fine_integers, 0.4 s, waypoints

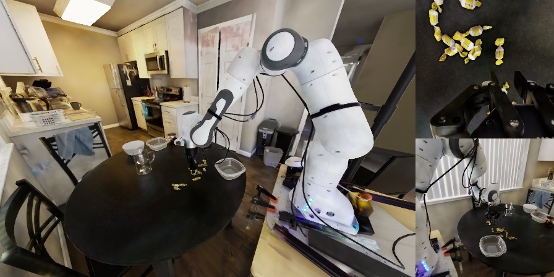R 565 117 85, 0 0 -100, -89 46 0, 30. Camera 137 582 573, 51 -75 -41, -82 -57 1
56464,11665,8490,-16307,26793,23,3028

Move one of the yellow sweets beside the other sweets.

55460,9567,2857,-16291,26828,-3,3028
